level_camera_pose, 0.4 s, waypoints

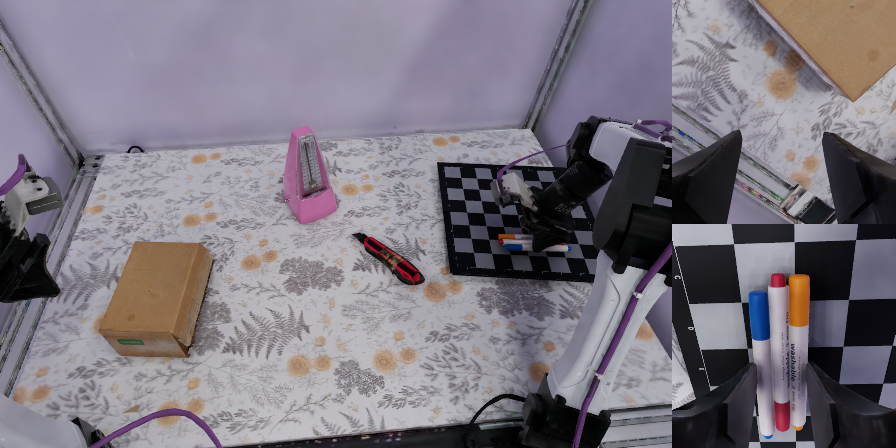R 387 673 523, -37 93 2, 8 1 100, 37. L -436 534 354, 42 82 39, 69 0 -73, 59. Camera 717, 0 77 64, 100 1 0
R597668381463593502508501600037 L391633339542582539569500427059

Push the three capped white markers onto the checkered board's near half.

R595669381458591503507500600032 L391634339542582540568500427060
